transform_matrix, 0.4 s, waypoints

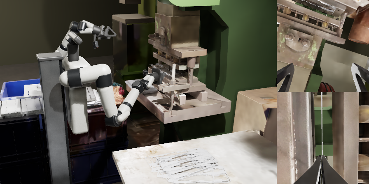R 574 62 325, 92 39 2, -1 -1 100, 1. L 283 250 554, 92 -1 -38, -12 94 -32, 90. Camera -335 -1691 915, 36 87 -34, 92 -38 0
right matrix: -0.395 -0.013 0.919 0.574 0.919 -0.014 0.395 0.062 0.008 1.000 0.017 0.325; gripper: 0.001
left matrix: -0.365 -0.118 0.924 0.283 -0.339 0.941 -0.014 0.250 -0.867 -0.318 -0.383 0.554; gripper: 0.090

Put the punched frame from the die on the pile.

right matrix: -0.588 -0.003 0.809 0.535 0.809 -0.015 0.588 0.077 0.010 1.000 0.011 0.339; gripper: 0.000
left gripper: 0.089
